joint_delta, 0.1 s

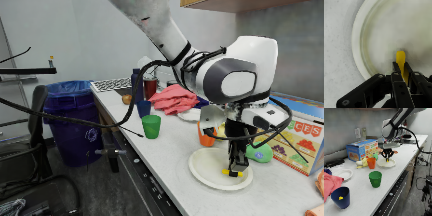R joints -6 22 -15 -115 8 137 31, 569 -207 19, 1 0 -100, 84 55 1, 11. Camera 178 -342 357, 63 69 -37, 73 -68 -1

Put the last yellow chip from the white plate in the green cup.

R513462498496479463502489
